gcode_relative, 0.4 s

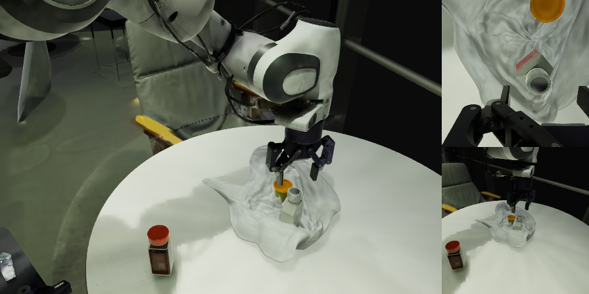R 703 -13 148, 0 0 -100, 87 -50 0, 73. Camera 134 -377 648, 58 62 -53, 73 -68 0

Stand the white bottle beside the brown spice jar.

G91 G1 X0.5 Y-0.6 Z-11.0
